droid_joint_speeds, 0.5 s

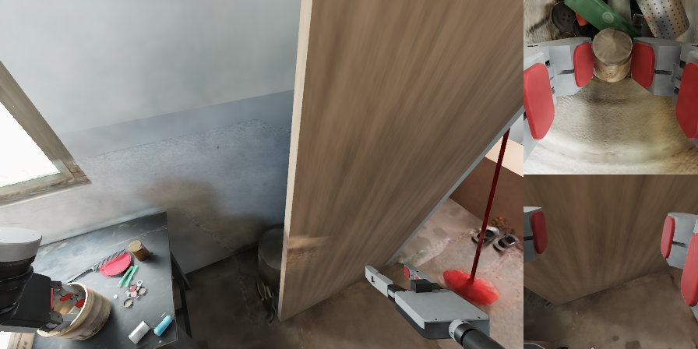R joints -143 87 -120 134 -48 -42 -146, 385 -407 165, 74 0 -67, 1 -100 1, 106. L joints -135 -83 17 -60 28 93 -61, 301 575 56, 13 -23 -96, 85 53 -2, 33. Torso joints 272. Base. Camera 78 3 899, 72 0 -70, 0 -100 0

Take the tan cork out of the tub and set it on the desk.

[0.00, 0.00, 0.00, 0.00, 0.00, 0.00, 0.00, 0.00, -0.01, 0.01, 0.00, -0.03, 0.00, 0.03, 0.01, 0.73, 0.000, 0.000, 0.000, 0.014]
